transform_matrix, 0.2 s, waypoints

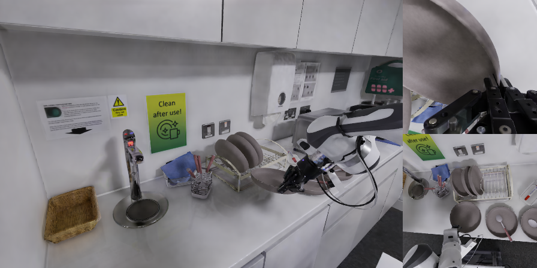R 452 11 120, 51 28 -82, -66 73 -16, 6. Camera 142 627 555, 75 -58 -33, -61 -79 0
matrix: -0.552 -0.663 0.505 0.452 -0.625 0.730 0.276 0.011 -0.552 -0.164 -0.818 0.120; gripper: 0.006

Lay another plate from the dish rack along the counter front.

matrix: -0.517 -0.657 0.549 0.437 -0.711 0.686 0.152 0.007 -0.477 -0.312 -0.822 0.070; gripper: 0.000
